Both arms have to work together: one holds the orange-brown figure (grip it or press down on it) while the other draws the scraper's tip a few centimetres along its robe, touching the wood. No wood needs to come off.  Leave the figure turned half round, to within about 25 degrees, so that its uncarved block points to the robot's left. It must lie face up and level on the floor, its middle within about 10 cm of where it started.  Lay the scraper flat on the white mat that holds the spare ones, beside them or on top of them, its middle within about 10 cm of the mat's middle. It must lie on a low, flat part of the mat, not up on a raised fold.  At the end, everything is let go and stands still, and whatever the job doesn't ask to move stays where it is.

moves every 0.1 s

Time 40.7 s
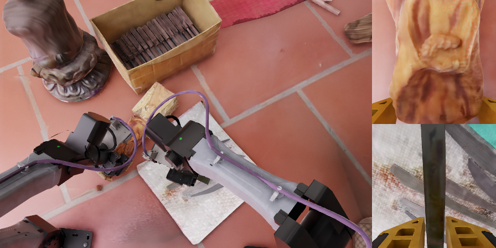C568 R504683289499600499538501592015 L456694305527591532577500436067

R539500496501472496500 L486499502500508500490
R539501496501471496500 L477498503500512500490
R539503496501470496500 L468498504500517500490
R538503496501470496500 L464497504501520500490
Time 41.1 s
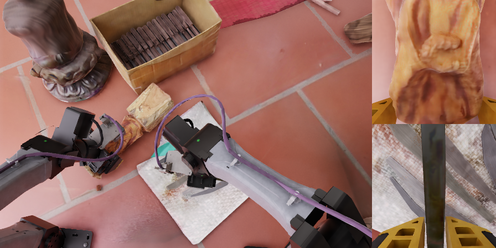C568 R515685287505600498514501599015 L448695306529591528571499429067

R537503497501470496500 L464496504501523500490
R537504498501470497500 L466496505501525500490
R535505499501470497500 L468495507502528499490
R533506499502471498500 L470496508502529498490
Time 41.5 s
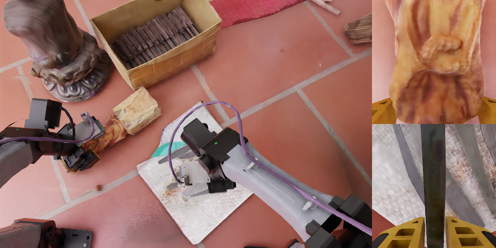C568 R526687285511599498489504599015 L433695308532592522558499419067

R525510500502476499500 L470497508502529497490
R519513501502480500500 L470496507502529497490
R511510502502486501500 L483496504502523496490
R506511503503491501500 L486496502502522495490
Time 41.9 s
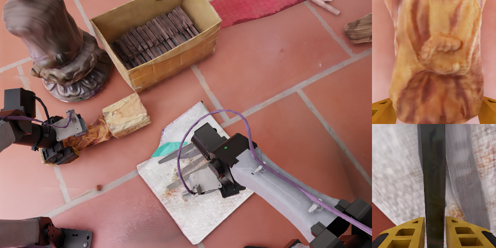C568 R532690284513599499472505596015 L421695311534593517541501409067

R503511503503495502500 L488497501501520495490
R503512502502497502500 L487498501499519494490
R504510500502497502500 L493498500499514494490
R504509500 L495498499500512494490
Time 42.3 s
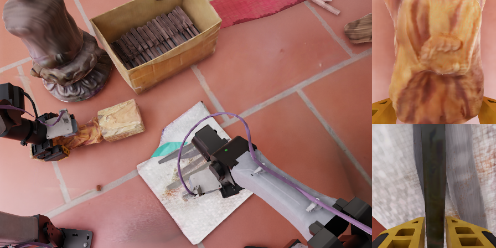C568 R531693284512599501469503595015 L415695313536593512528502404067

R504508499 L496498498499511494490
R504507500 L495499497498510494490
R504507500 L496499497498509494490
R505508499 L497499497499508495490
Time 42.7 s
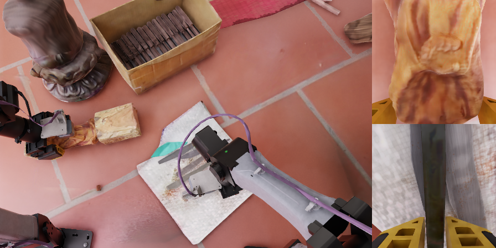C568 R531693285512599502469502595015 L412695313537592510521502402067

R505507498 L499499497498506495490
R505507498 L499499497498506494490
R505507498 L498500497497506494490
R505507498 L499500496497505494490
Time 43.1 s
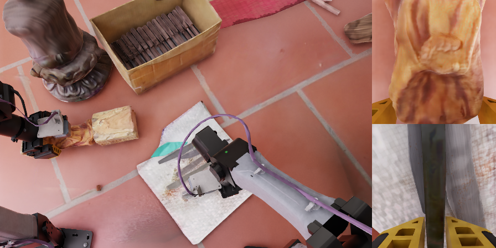C568 R531694285511599503469501595015 L410695314538592509516503401067

R506507497 L501500496497504495490
R506507497 L504499496498503495490
R506507497 L504499496497502495490
R506506497 L504499495497502495490
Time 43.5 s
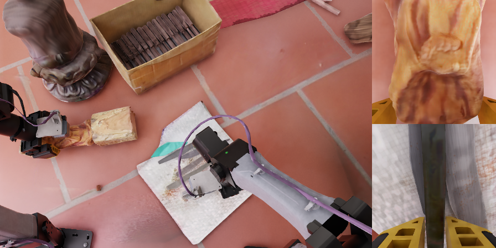C568 R532695285511599502469501595015 L409695314538592508515503401067

R505504498 L504499495497502495490
R502502500 L505499495498501495490
L506499496498501495490
L506499497499501496490
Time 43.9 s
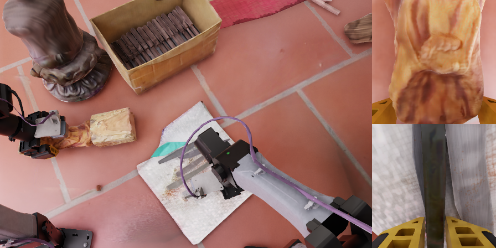C568 R533696284512599502468502595015 L409695313539592506514501401067

L506499497499500496490
L506498498499500497490
L506498498499500497490
L505499499500499497490
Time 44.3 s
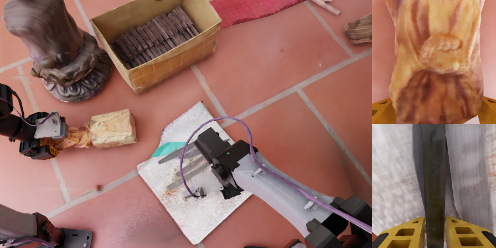C568 R533696284512599502468502595015 L409695312540592505513500401067

L505499500
L504499501
L504499501
L503499501
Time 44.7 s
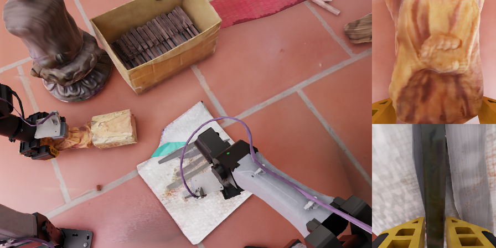C568 R533696284512599502468502595015 L409695312541591505513499401067

L503499501
L502500501
hold
hold
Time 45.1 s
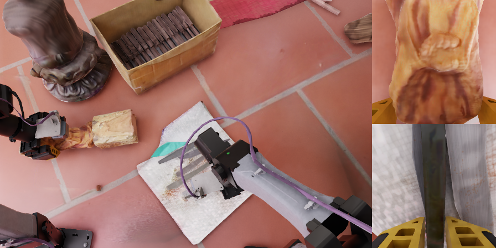C568 R533696284512599502468502595015 L410695312542591505513500401067

hold
hold
L498500501
L498500501
L498500501
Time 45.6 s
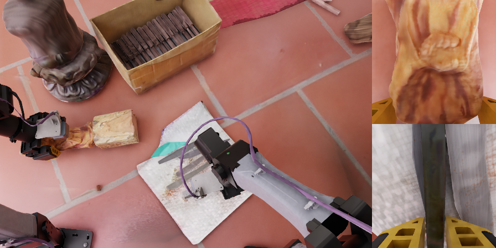C568 R533696284512599502468502595015 L410695312543590505514499401067

R500499499500501500516 L498500501500500501526
R500499499500501500516 L498500501500500501526
R500499499500500500510 L498500501500500502523
R500499500 L494502499499501505500
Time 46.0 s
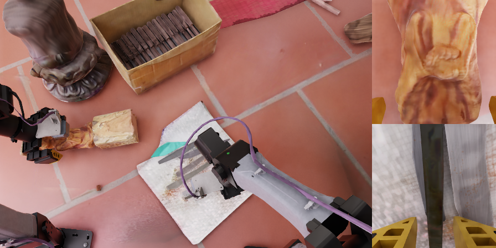C568 R533696284511599502468502595029 L412694313546589507514500401092

L493503499499501505500
L492503499499500505500
R500497499 L493497499498500508500
R501494499 L494490499498501511500
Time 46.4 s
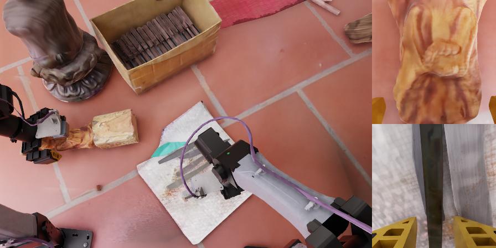C568 R532695285511599503468501595029 L411694312543590506515499401092

R501486499 L498475500497500517500
R501479499 L504462500496501522500
R505469502499501500500 L513455498495498526500
R508462505499502502500 L518456494493495527500
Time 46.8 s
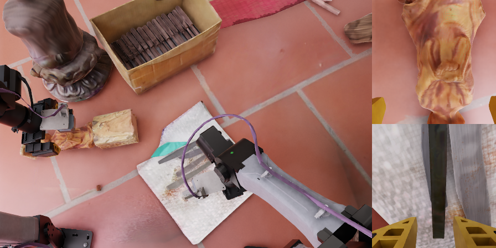C568 R534690284511599503469501595029 L415683315525597507511504401092

R517459507498502504512 L519469489491487524500
R525460505497501505512 L516479489490481521500
R521469502495499505507 L508489490491480517500
R521471501495498506510 L503492493494479513500
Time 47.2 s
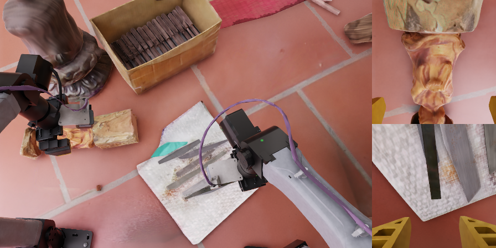C568 R542679287507600502476499597043 L424675313508600502521500402092

R520470501494497507510 L500495496496477510500
R520471502495498508506 L499498498497479507500
R519469503496498508508 L498498500497469506500
R517471502496497508508 L497498502498462504500
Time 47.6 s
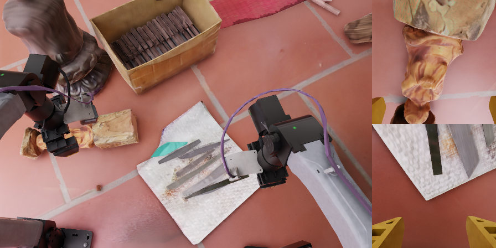C568 R550671289502600499480501598055 L425675311503600501544499410092

R512475501497496507500 L496499502498463504500
R508480500497495507500 L497500502498451503500
R504484499497495506500 L497500502498438503500
R501487499498496505500 L497500503498426503500
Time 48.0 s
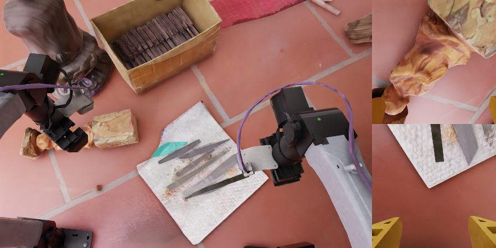C568 R555667289498600497480502598057 L426674312503600500581498442092

R497490500499496504500 L497500503498420503500
R495493500499496503500 L497500503498418503500
R495494501500497503500 L497500503498416503500
R495494502500497503500 L497500504498415503500
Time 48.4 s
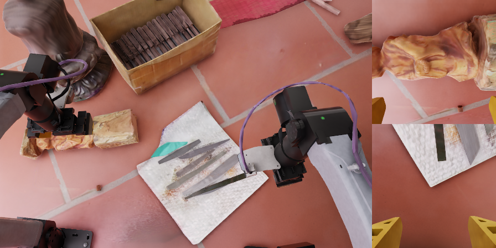C568 R556666289497600496478503598057 L427674313503600500599497516092

R495494503500498503500 L497500504499415503500
R495495502500498503500 L497500504499415503500
R497498501 L497500504499416503500
L497500504499423503500
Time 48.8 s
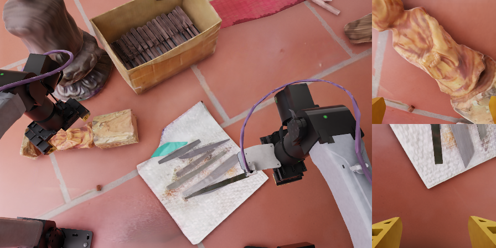C568 R554664289495600497477501597057 L427674315502600500557499582092

L497500504499430503500
L501502506499446503500
L504503509500460503500
R501501501 L507504510500473503500
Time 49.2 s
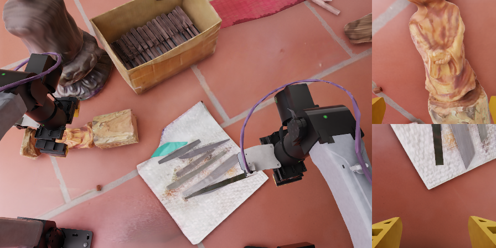C568 R554664289494600497476502597057 L427674316503600500508500600092

R501501501 L506505511500481503500
L505506512500486503500
L504506513500489503500
L505506514501490503500
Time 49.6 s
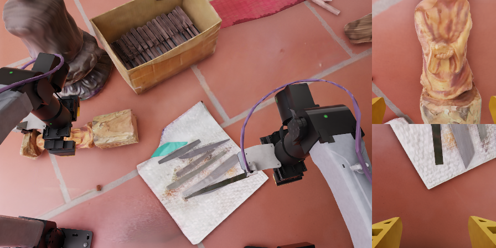C568 R554664289494600497476502597057 L429675317502600498493502600092

L506506515501491503500
L504506513501493503500
L501505513501496503500
L499504511502498503500
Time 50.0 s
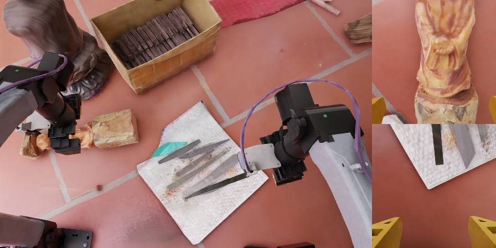C568 R554664289494600497476502597057 L430676318502600498487502599092

L499504511502499503500
L499504510502500503500
L499504510502500503500
L498503509501500503500
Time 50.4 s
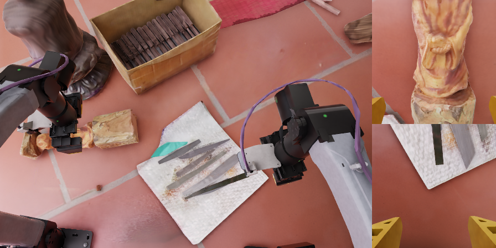C568 R554664289494600497476502597057 L430676319502600498486502599092

L497502506
L497501504
L498500501
hold
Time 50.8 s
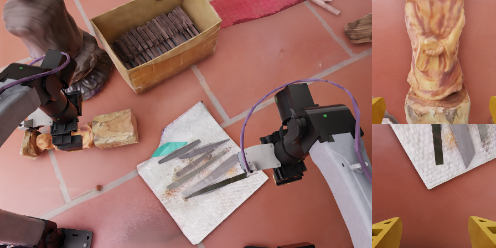C568 R554664289494600497476502597057 L430677320500600500486500599092

hold
hold
hold
L503503512506500498500
L505507525512500497500
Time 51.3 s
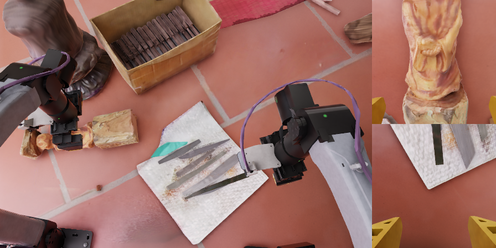C568 R554664289494600497476502597057 L430676322500600502486498599092

L505518523511500498500
L504529513506500498500
L502539497499499500500
L500542490495499500500
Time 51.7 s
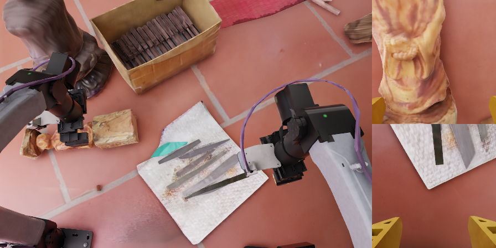C568 R554664289494600497476502597057 L431684326501600507485493599092

L500535489495499500500
L499529490496499500500
L500527490496499499500
L502525492497499499500
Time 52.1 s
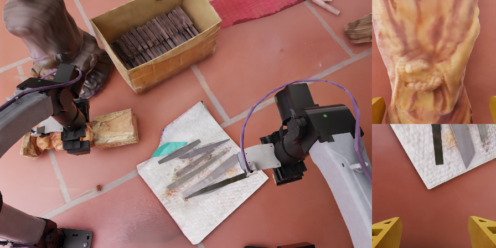C568 R554664289494600497476502597057 L430691322499600501485499599092

L502517495498500498500
L502512495
L502509495
L502508495
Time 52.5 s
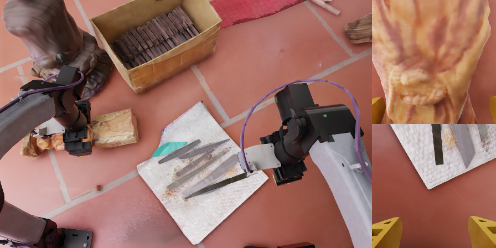C568 R554664289494600497476502597057 L430693322498600501485499599092

L502507495
L502506495
L502506495499500498460
L502504495498500498460
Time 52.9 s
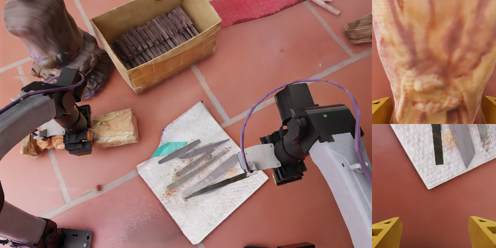C568 R554664289494600497476502597057 L430694321499600499484501599078

L501502499500500499460
L501502499500500499460
L502502500500500499460
L502498499
L502494499
L502484500
L502474500
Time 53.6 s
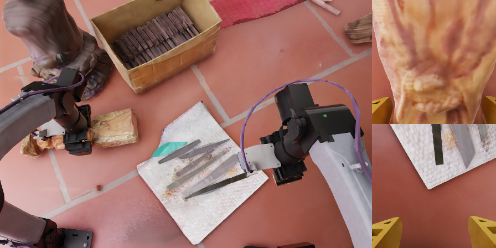C568 R554664289494600497476502597057 L430694321499600499484501599079

L502463500
L502452500
L502445503
L502442502503500498490
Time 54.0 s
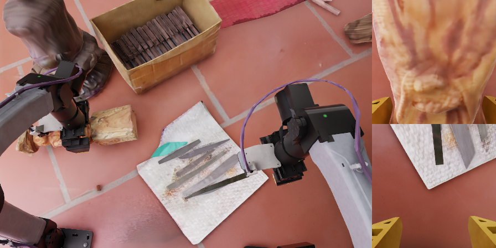C568 R554664289494600497476502597057 L430688321498600497484503599079

L502447498503500498490
L501453495503500498490
L501461494503500498490
L501464495503500498490
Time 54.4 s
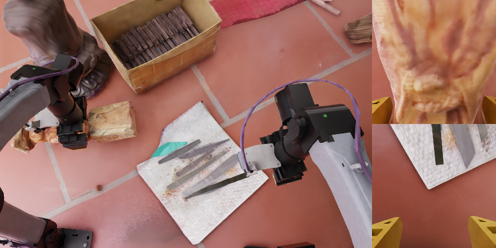C568 R554664289494600497476502597057 L430683321498600495484505599079

L501466497505500498490
L501467500506500498490
L501468500506500498490
L501468500506500498490
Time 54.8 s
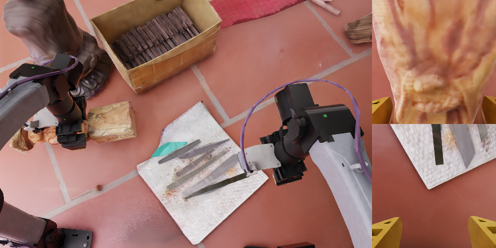C568 R554664289494600497476502597057 L430681321498600495484505599079

L501470500506500498490
L501478499504500499490
L501489497
L501499497
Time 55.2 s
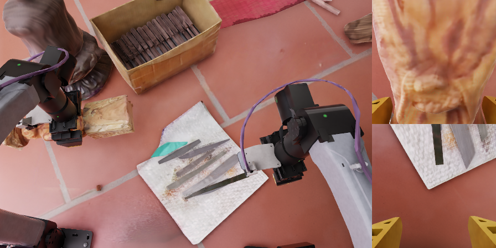C568 R554664289494600497476502597057 L430674321499600500484500599079

L501503499
L501503501
L501503502
L501503502
L501503502
L501503502
L501503502
L501503502
L501503502
L504503500501502499490
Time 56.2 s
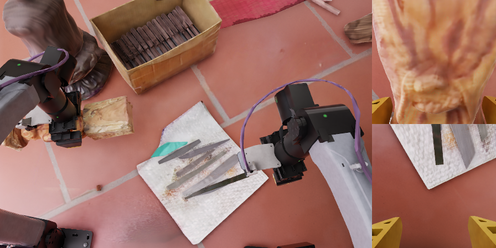C568 R554664289494600497476502597057 L430674320499600499484501599079

L506502498500504499490
L513502492500510499490
L518502486499516499490
L524501480499522500490
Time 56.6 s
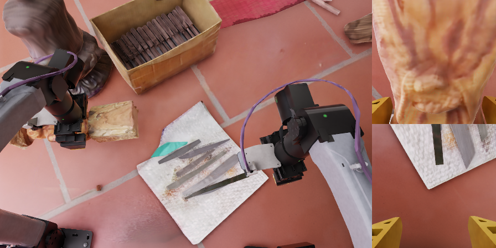C568 R554664289494600497476502597057 L434675319498600498493501600079

L526498477500526499490
L525495478501528499490
L522494479502528498490
L519495481501528499490
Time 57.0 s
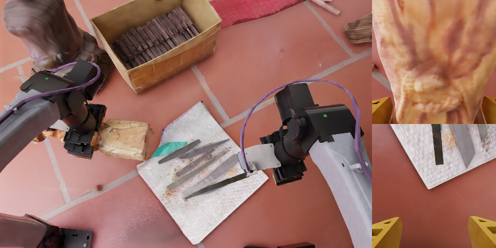C568 R554664289494600497476502597057 L444675312499600499520501598079

L517497482501529499490
L515497483500529499490
L514498483500529499490
L512497484500530499490
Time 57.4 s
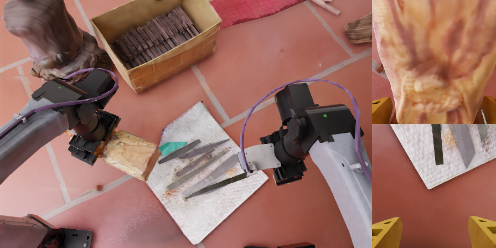C568 R554664289494600497476502597057 L450675308499600499546501589079

L510497485500530499490
L506497488500530499490
L503498490500530499490
L501498491500531500490
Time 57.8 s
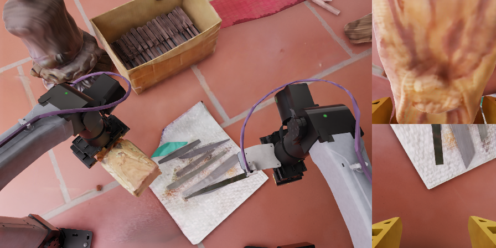C568 R554664289494600497476502597057 L453675305499600500568501573079

L501498491500531500490
L500498491500532500490
L499498492500532500490
L498498492500532500490
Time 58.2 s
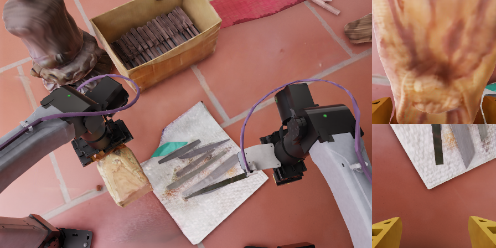C568 R554664289494600497476502597057 L455675303499600500586501551079

L498498493500532500490
L497498494500532500490
L495498495500532500490
L494498496500532500490
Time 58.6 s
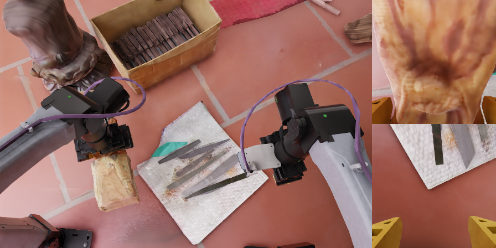C568 R554664289494600497476502597057 L455675302499600500596501528079

L493498497500533500490
L492498497500532500490
L492498498500532500490
L491498499500532500490
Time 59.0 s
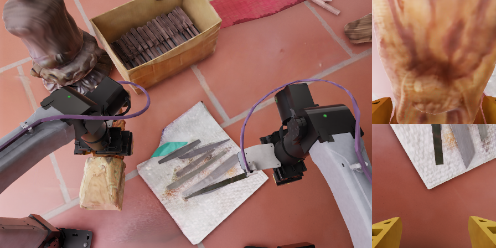C568 R554664289494600497476502597057 L455675301499600500600501495079

L490499500500532500490
L489499501500531500490
L489499502500531500490
L489499503499531500490
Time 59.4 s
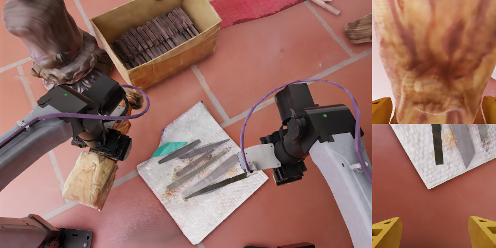C568 R554664289494600497476502597057 L453675302500600501594500467079

L489499504499532500490
L490499505499532501490
L491498507499532501490
L492499510499531501490
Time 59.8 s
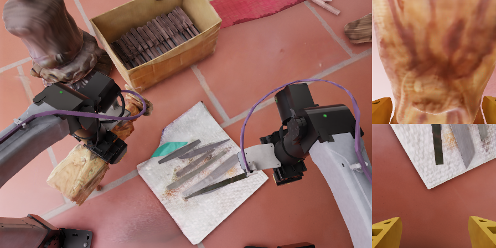C568 R554664289494600497476502597057 L451674303500600501581500441079

L492499513499529501490
L494500518499525501490
L495503520499521501490
L497506522499514501490
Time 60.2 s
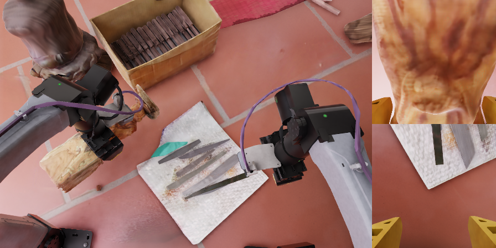C568 R554664289494600497476502597057 L450674306501600501567500426079

L497508524499509501490
L498513521499505501490
L497517519500503501490
L497522512
